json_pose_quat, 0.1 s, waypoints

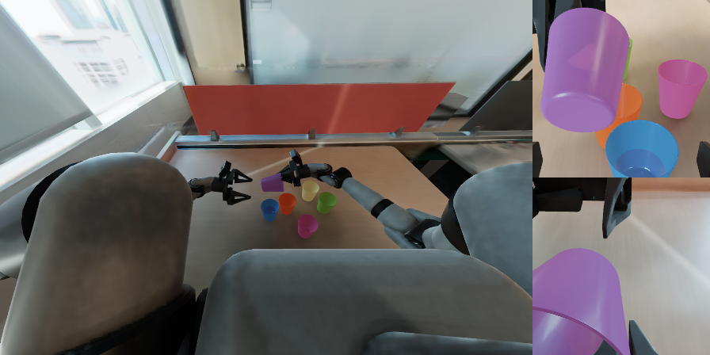R 502 16 174, -5 97 -23, 100 5 0, 5. L 437 129 178, 0 -98 -19, -100 0 0, 84. Base. Camera 64 60 628, 69 0 -72, 0 -100 0
{"right": {"position": [0.502, 0.016, 0.174], "rotation": [0.448, -0.541, -0.570, -0.427], "gripper": 0.005}, "left": {"position": [0.437, 0.129, 0.178], "rotation": [0.449, 0.546, -0.545, 0.451], "gripper": 0.084}, "base": [0.000, 0.000, 0.000]}

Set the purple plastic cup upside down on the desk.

{"right": {"position": [0.497, 0.013, 0.173], "rotation": [0.463, -0.529, -0.558, -0.441], "gripper": 0.000}, "left": {"position": [0.440, 0.126, 0.176], "rotation": [0.465, 0.535, -0.533, 0.463]}}
